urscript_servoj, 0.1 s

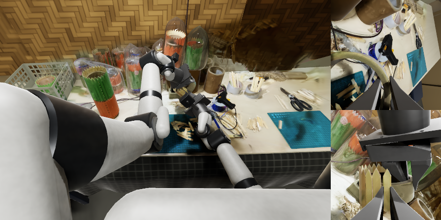R joints 11 9 -15 -103 -42 -9 -1, 609 -42 181, 92 37 8, 22 -69 69, 7. L joints -25 -25 13 -72 15 73 -16, 668 -63 203, 41 -73 -54, -18 -65 74, 10. Torso joints 621. Base. Camera 61 59 630, 70 -1 -71, 0 -100 1
servoj([0.1943, 0.1509, -0.2682, -1.7970, -0.7371, -0.1581, -0.0226]) # right
rq_move(234) # right
servoj([-0.4449, -0.4330, 0.2341, -1.2637, 0.2602, 1.2811, -0.2761]) # left
rq_move(226) # left
set_torso([0.621])
set_base([0.000, 0.000, 0.0000])

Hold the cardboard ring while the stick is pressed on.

servoj([0.1897, 0.1471, -0.2663, -1.7928, -0.7396, -0.1591, -0.0153]) # right
rq_move(255) # right
servoj([-0.4560, -0.4313, 0.2378, -1.2524, 0.2627, 1.2867, -0.2829]) # left
rq_move(255) # left
set_base([0.000, 0.000, 0.0003])
